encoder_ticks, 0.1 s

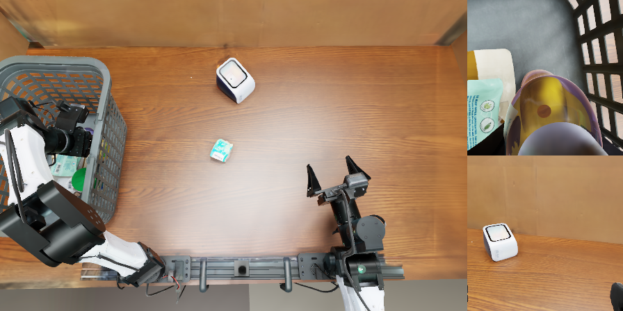R joints 3 0 0 -2 -8 -1, 242 -212 199, 98 20 0, 20 -98 1, 98. L joints 38 105 85 -61 19 45, 335 431 138, 32 -16 -93, -20 -97 10, 38. Camera 29 34 896, 33 -1 -95, -2 -100 0
2081,2048,2053,2026,1952,2040,98,2476,3239,3018,1350,2263,2566,38

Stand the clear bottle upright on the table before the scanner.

2081,2048,2053,2026,1952,2040,98,2476,3231,3020,1353,2265,2566,31
